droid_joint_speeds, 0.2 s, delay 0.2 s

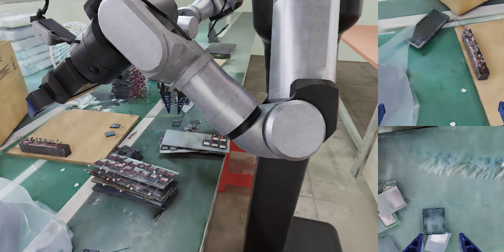R joints -64 -44 74 -104 -64 72 -104, 317 -77 56, 1 17 -99, 100 0 1, 33. L joints -4 27 21 -133 36 78 91, 439 316 245, 81 -11 -57, -14 -99 -1, 103. Camera 50 712 461, 23 -84 -49, -97 -26 0

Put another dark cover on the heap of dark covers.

[0.01, -0.03, 0.02, 0.02, -0.04, 0.01, -0.08, 0.67, 0.00, 0.00, 0.00, 0.00, 0.00, 0.00, 0.00, 0.00]
